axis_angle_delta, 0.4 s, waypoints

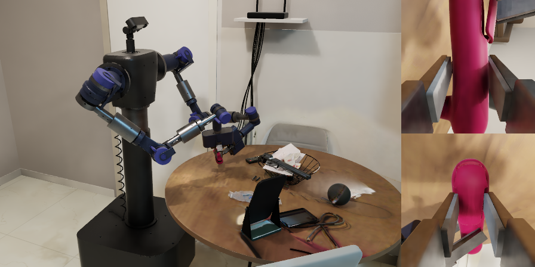R 403 75 94, -5 35 -94, -88 -45 -12, 22. L 379 130 74, -51 -74 -44, -26 -36 90, 29. Camera 937 -1678 887, -32 88 -34, 94 34 0

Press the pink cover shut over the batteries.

right position: 0.0 0.2 -0.4; rotation: 0.28 0.20 0.94 0.5; gripper: 1.0
left position: 0.0 0.1 0.0; rotation: -0.85 -0.01 0.53 0.2; gripper: 0.0
